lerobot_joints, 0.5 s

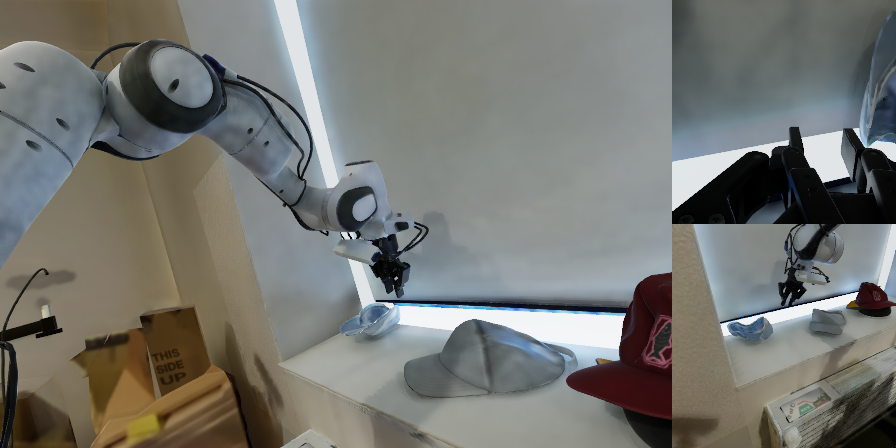R joints -12 40 9 -90 10 145 9, 777 -19 146, 30 18 -94, 34 90 28, 33. Camera 36 -453 323, 80 60 3, 59 -76 -27
{"j1.pos": -11.6, "j2.pos": 39.9, "j3.pos": 9.4, "j4.pos": -90.4, "j5.pos": 10.2, "j6.pos": 145.4, "j7.pos": 8.6, "grip.pos": 37}

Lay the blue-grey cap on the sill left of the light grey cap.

{"j1.pos": -7.4, "j2.pos": 46.6, "j3.pos": 8.7, "j4.pos": -82.0, "j5.pos": 10.8, "j6.pos": 148.7, "j7.pos": 15.4, "grip.pos": 37}
